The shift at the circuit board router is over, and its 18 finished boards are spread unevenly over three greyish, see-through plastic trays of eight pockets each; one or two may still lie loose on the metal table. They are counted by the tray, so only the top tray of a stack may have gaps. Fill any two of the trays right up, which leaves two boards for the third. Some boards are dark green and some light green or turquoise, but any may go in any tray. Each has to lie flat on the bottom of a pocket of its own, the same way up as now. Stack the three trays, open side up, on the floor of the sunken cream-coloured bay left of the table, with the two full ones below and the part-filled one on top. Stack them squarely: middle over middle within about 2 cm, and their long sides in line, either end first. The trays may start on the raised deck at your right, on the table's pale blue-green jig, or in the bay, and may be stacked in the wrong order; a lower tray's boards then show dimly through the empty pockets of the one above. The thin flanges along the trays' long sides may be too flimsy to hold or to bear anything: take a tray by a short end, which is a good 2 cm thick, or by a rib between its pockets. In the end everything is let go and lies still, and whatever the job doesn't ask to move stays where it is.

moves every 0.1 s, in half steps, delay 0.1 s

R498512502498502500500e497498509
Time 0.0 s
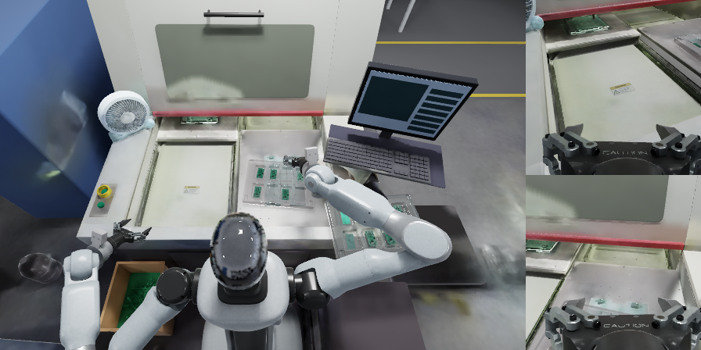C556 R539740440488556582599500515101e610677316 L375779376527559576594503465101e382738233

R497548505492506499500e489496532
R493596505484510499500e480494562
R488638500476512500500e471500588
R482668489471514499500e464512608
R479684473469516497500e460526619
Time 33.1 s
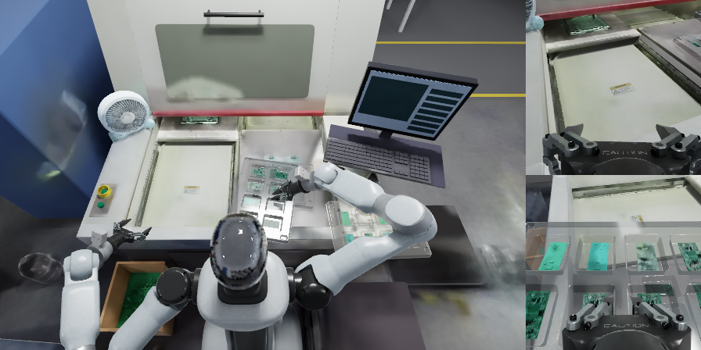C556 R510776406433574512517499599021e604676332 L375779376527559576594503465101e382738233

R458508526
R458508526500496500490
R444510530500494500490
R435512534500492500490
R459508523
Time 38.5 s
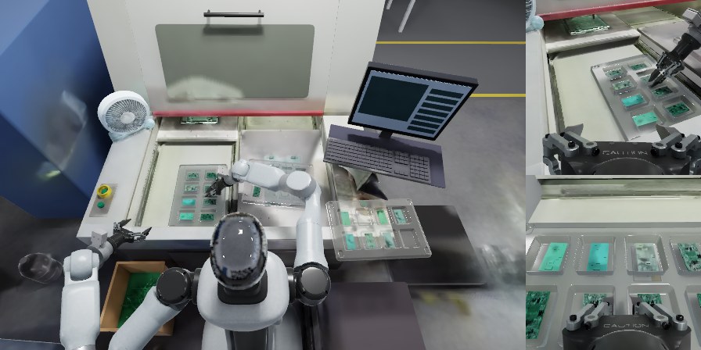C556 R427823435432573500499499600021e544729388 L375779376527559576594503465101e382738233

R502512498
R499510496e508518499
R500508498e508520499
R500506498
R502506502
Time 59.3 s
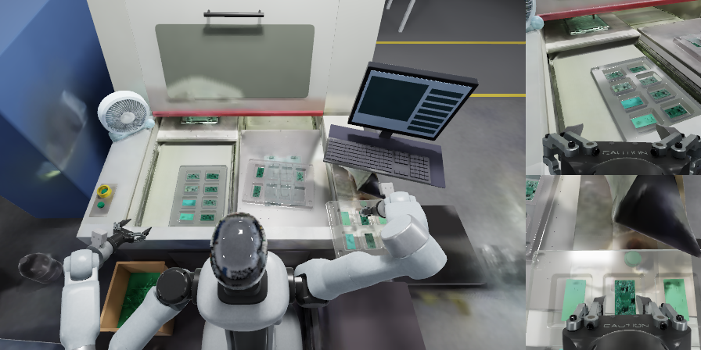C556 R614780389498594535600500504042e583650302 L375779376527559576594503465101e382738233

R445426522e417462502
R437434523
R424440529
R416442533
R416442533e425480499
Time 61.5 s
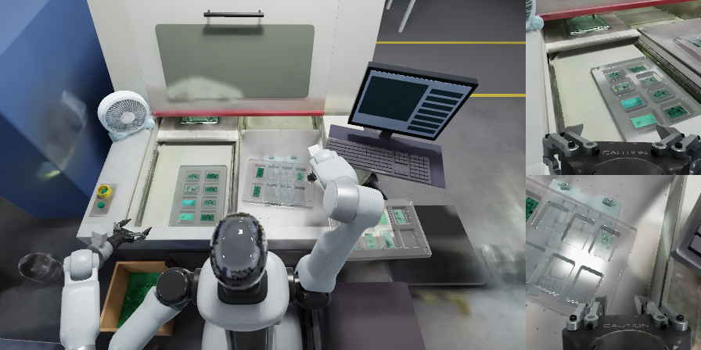C556 R561772427510592537593478528040e556646329 L375779376527559576594503465101e382738233

R360584559508480499500e524556605
R348580551509484503500e524566605
R346574539508488509500e526576601
R347564529508494513500e525584595
R355552521509502515500e526590589
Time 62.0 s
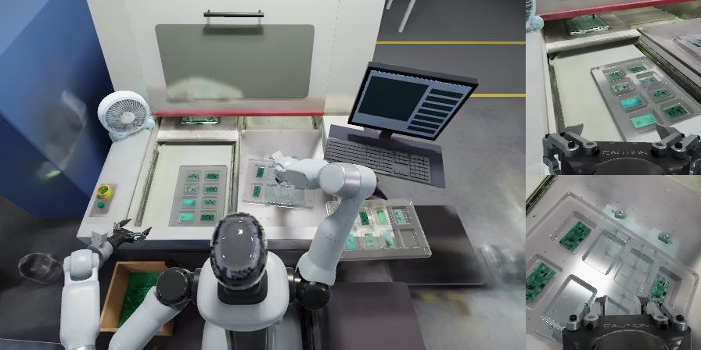C556 R526791441505588547589475538040e563661354 L375779376527559576594503465101e382738233

R364540510507506517500e526598581
R381530503505512519500e527602572
R400524495501518520500e525604563
R421518491497524519500e523606553
R443512490495528517500e524604543
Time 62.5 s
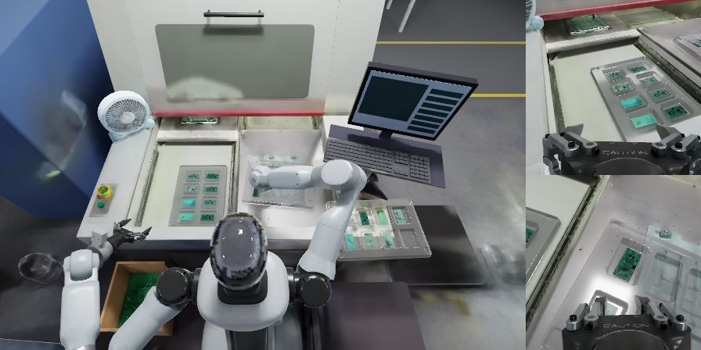C556 R497799443499586552595485526040e569685372 L375779376527559576594503465101e382738233

R461510486493528516500e522600535
R478510481490530514500e521596525
R493510481488530512500e519590517
R501512480488528510500e516580511
R509512480487526508500e514570508
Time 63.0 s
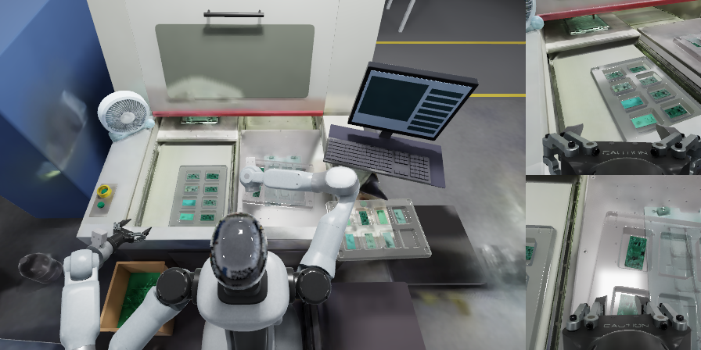C556 R492801440503589545600497501040e574709379 L375779376527559576594503465101e382738233

R511510480487522506500e513560504
R511508484489518504500e510548500
R508508486492512503500e508534501
R505506491494508503500e506520499
R503502495e504510499
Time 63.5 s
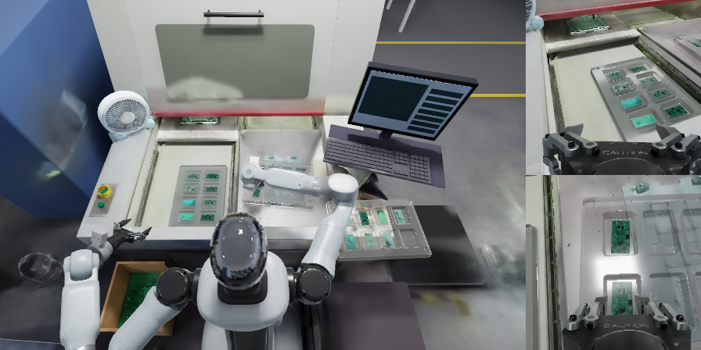C556 R495803435506593536599500485040e577721380 L375779376527559576594503465101e382738233

hold
hold
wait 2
R502506498502500500500
R501510496
R501512492
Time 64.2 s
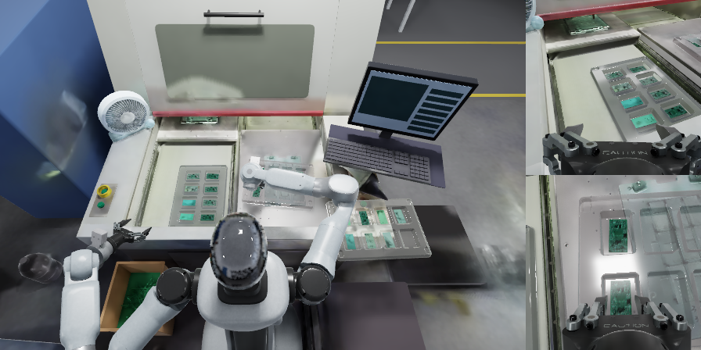C556 R495803435506593536599500483040e577722380 L375779376527559576594503465101e382738233

R501514496
R500516498
R500514498
R500512498
R498514500
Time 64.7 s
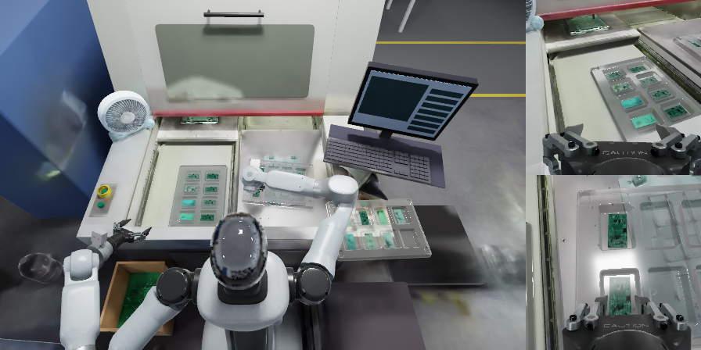C556 R496806434506593536599500484040e577724380 L375779376527559576594503465101e382738233

R500512498
R500512498e500494500
R498514500
R498510500
R498506500
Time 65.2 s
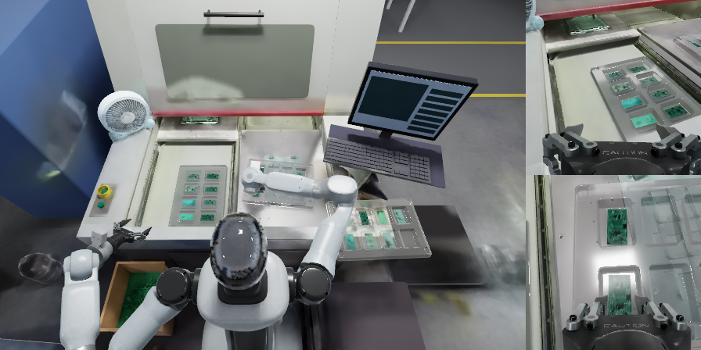C556 R496809434506593536599500484040e577724380 L375779376527559576594503465101e382738233

R498508500
R498508500
R498508500
R498508498
R498508498
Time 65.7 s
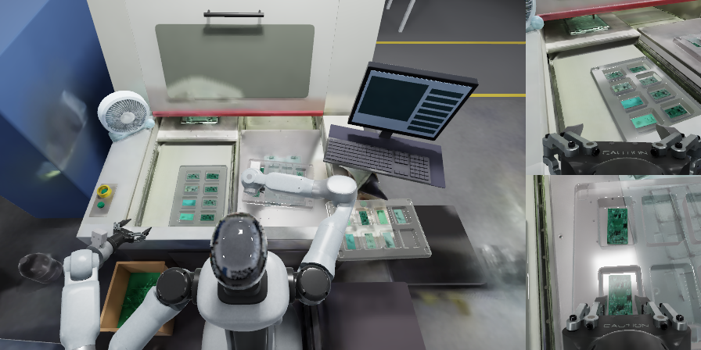C556 R496811434506593536599500483040e577724380 L375779376527559576594503465101e382738233

R498508498
R498508498
R498510498
R498510498
R500512498
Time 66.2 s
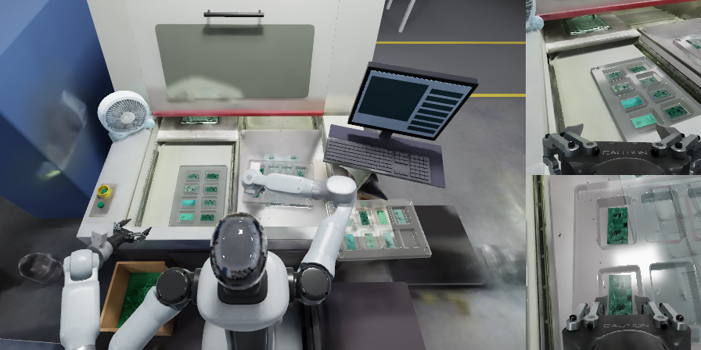C556 R495812434506593537599500483040e577725380 L375779376527559576594503465101e382738233

R500500500
R500500500
hold
hold
R500502500500500500460
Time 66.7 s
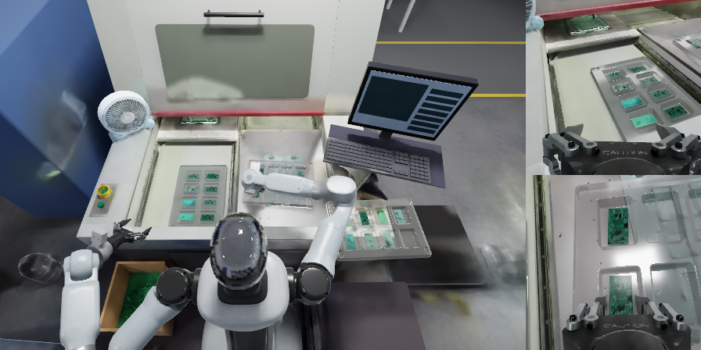C556 R495812435506593537599500484040e577725380 L375779376527559576594503465101e382738233

R500502500500500500460
R500502498500500500472
R498500498500500500492
hold
hold
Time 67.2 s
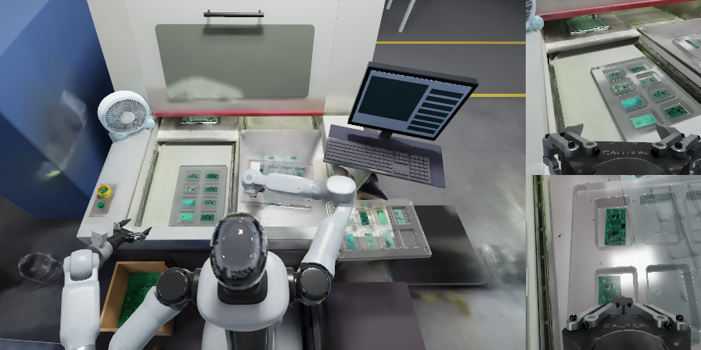C556 R495812435506593537599500483000e577725380 L375779376527559576594503465101e382738233

hold
R500490500
R500480500
R500460502
R501448504
R499452506
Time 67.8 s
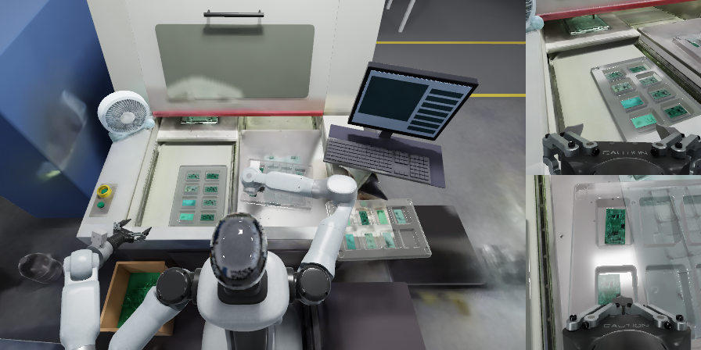C556 R495808434506593536599500484000e577723380 L375779376527559576594503465101e382738233

R499464504
R501480504
R501490504
R503496504
R503496504
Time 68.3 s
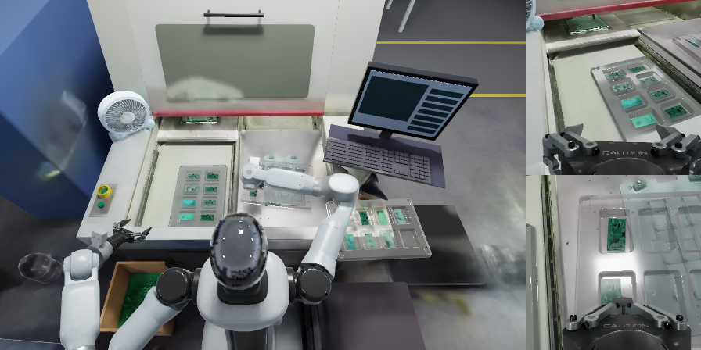C556 R495802434506593536599500484000e577720380 L375779376527559576594503465101e382738233

R503496504
R502496502
R500496502
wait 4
R513498514502500500500e509496494
R551496546506496499500e531484482
R601494580508494497500e557470466
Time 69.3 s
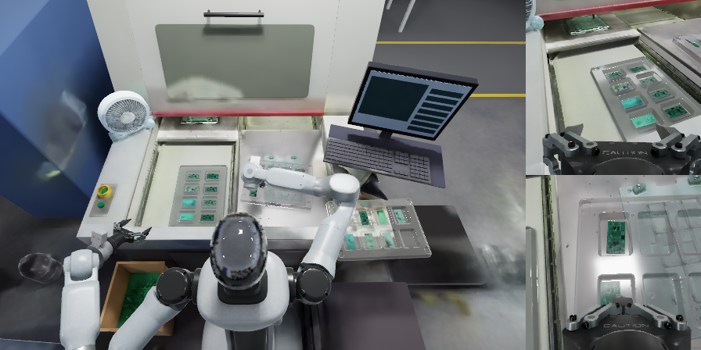C556 R497801437505593538599500485000e579719378 L375779376527559576594503465101e382738233

R649492596508496497500e575462450
R676492589504496497500e582460437
R692494564498498498500e581464431
R679496536494500501500e571472431
R646498513494502501500e555480442
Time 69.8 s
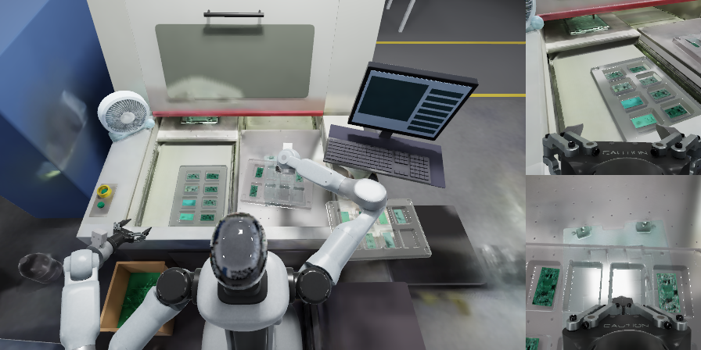C556 R535800456503592540600500491000e597711365 L375779376527559576594503465101e382738233

R592502502496502501500e532490462
R536502500e514496485
R508502499
hold
hold
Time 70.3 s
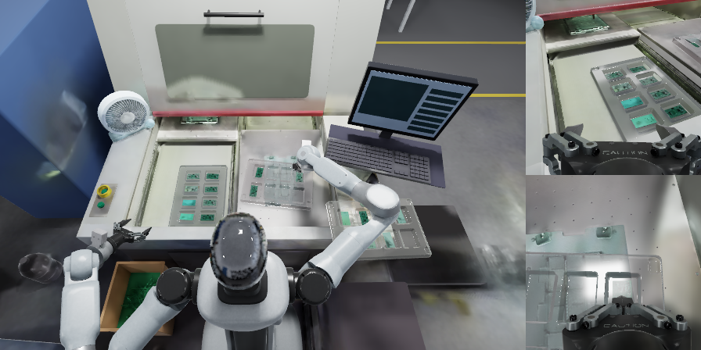C556 R551800457503593538600500490000e603709358 L375779376527559576594503465101e382738233

hold
R502508500498500500540
R504512499498500498540
R506514499498502498531
R502516500498500498512
R502518500
R500514498
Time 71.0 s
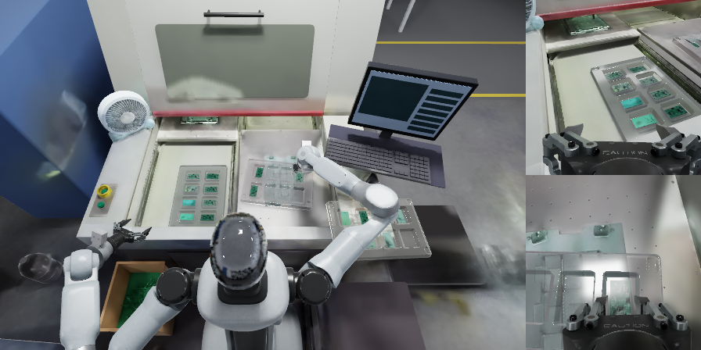C556 R552802457504593537600500490039e603709359 L375779376527559576594503465101e382738233

R500516498e494492503
R498516500e494490503
R500512500
R500510500
R500514500
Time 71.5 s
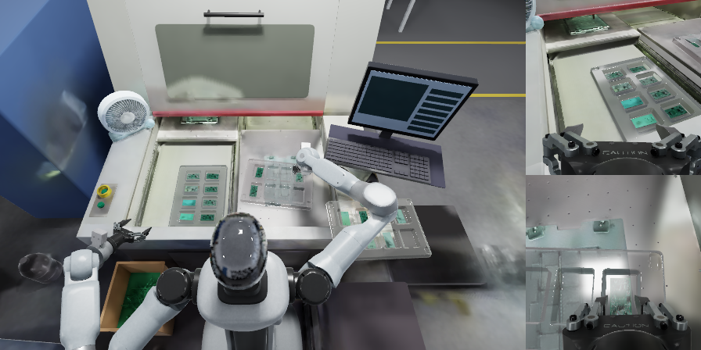C556 R552805457504593536600500490039e602709360 L375779376527559576594503465101e382738233

R500514498
R500516498
R498516500
R500516498e494492503
R500514498e494490503
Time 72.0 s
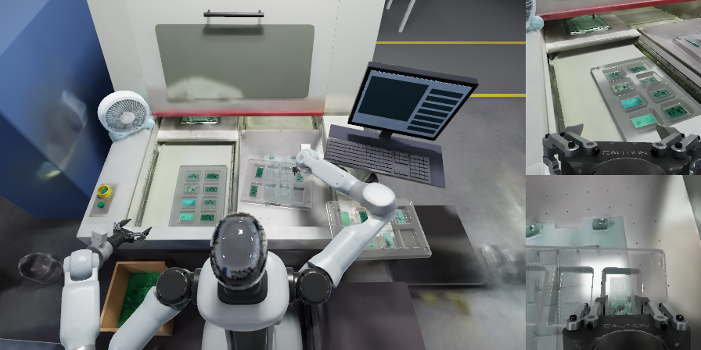C556 R551808457504593536600500490039e602710360 L375779376527559576594503465101e382738233

R500512500
R498510502
R500510500
R500510500
R500512498
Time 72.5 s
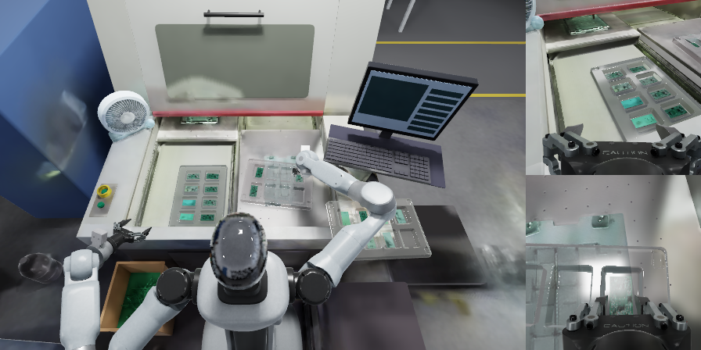C556 R552809457504593536600500490039e601709361 L375779376527559576594503465101e382738233

R500512498
R500510498
R500508498e494490503
R500506500e494490503
hold
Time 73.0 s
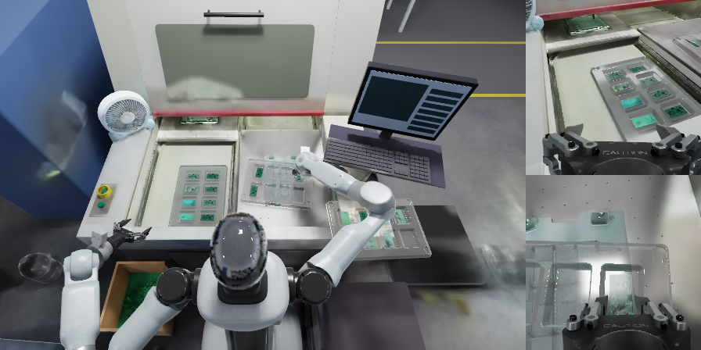C556 R552811456504593536600500490039e601709361 L375779376527559576594503465101e382738233

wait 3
R498502498
R500504498
hold
R500504498
R500504500
R500504500
R500500500
hold
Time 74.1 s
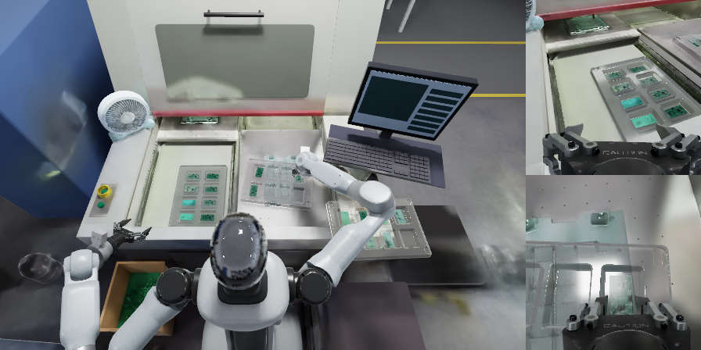C556 R552812457504593536600500490039e600708361 L375779376527559576594503465101e382738233

hold
hold
R500500500500500502500
R500500500501500504500
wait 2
R500500500500500500460
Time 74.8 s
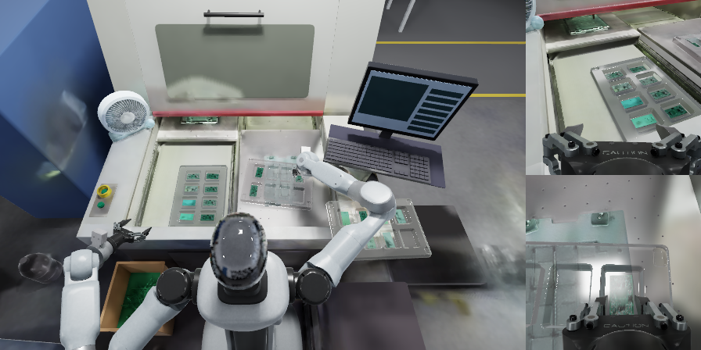C556 R551812457503593536600501490039e601708361 L375779376527559576594503465101e382738233

R500500500500500500460
R498500500500500502468
R498500500500500502468
R500500500500500500468
R500490500
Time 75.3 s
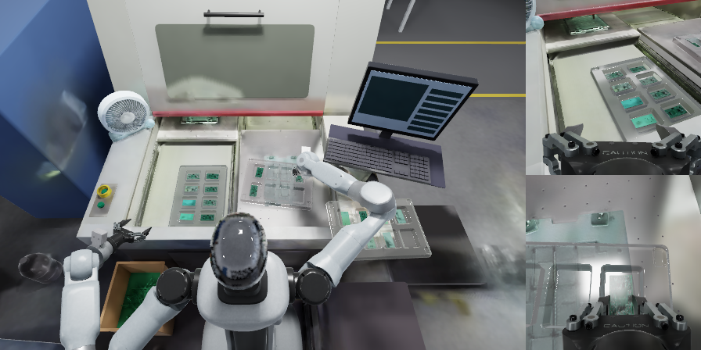C556 R552812457502593537600501490033e601708361 L375779376527559576594503465101e382738233

R500480500
R498460502
R499448504
R499446506
R499454504
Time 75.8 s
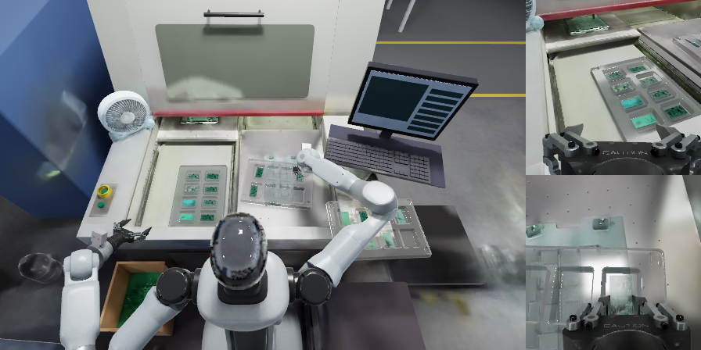C556 R552805456503593536600501490033e601706360 L375779376527559576594503465101e382738233

R501472504
R501486504e497486496
R500496502
R500496502
hold
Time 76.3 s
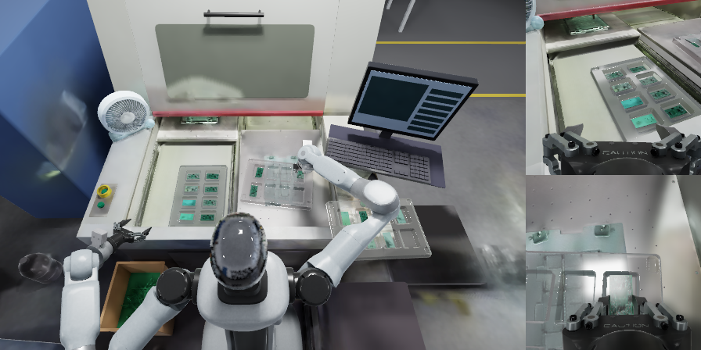C556 R552801457503593536600501490033e601703359 L375779376527559576594503465101e382738233

R500496502
hold
hold
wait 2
R498498498e500496500
R489494498502494500490e496486499
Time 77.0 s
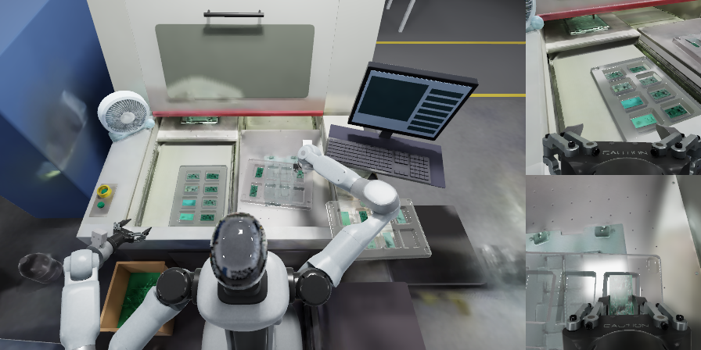C556 R552800457503593536600501490033e601702358 L375779376527559576594503465101e382738233

R479490494504488497490e489470498
R472484489505482495490e483454497
R469480483507478493490e478440492
R475480474507476491490e473428484
R483480462506474489490e469418475
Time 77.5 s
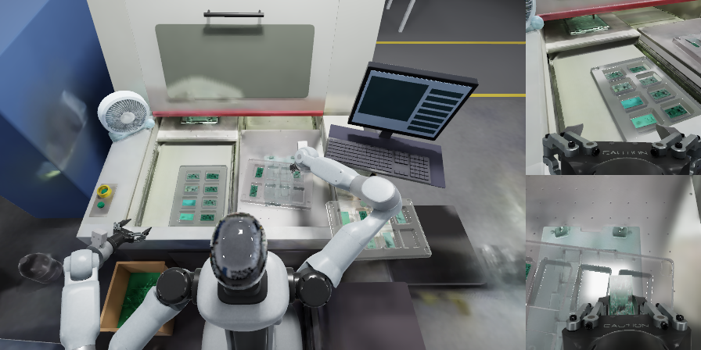C556 R545797454500591541600499504033e597692356 L375779376527559576594503465101e382738233

R498478452504474489490e466410465
R514478439502476489490e463406454
R532478429500478488490e461404442
R549478418498482488490e457408430
R560474410496486490490e458412420
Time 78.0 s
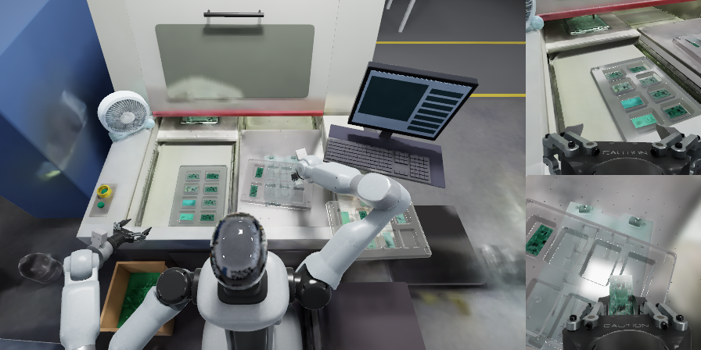C556 R547791440498590543596491525033e588670345 L375779376527559576594503465101e382738233

R568472401495490493490e458418410
R571470394493496497490e457426402
R568470391494500499490e458438400
R560470390494502503490e460448399
R549472394495504507490e463460403
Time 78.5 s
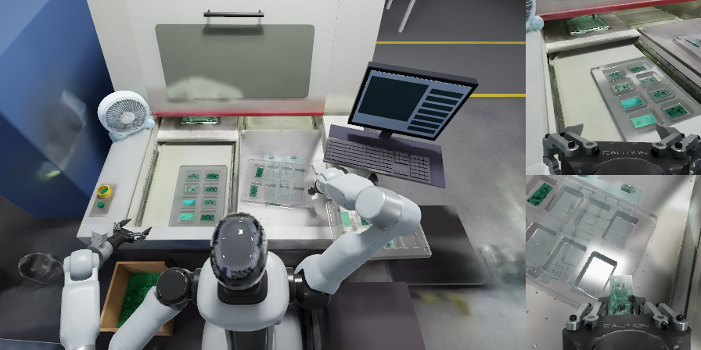C556 R562784415497592538594490532033e578651323 L375779376527559576594503465101e382738233

R538476404497506507490e466470410
R526480416497506509490e470478422
R514484429497506509490e477486435
R509488450499506506490e481492450
R503492471e489496470
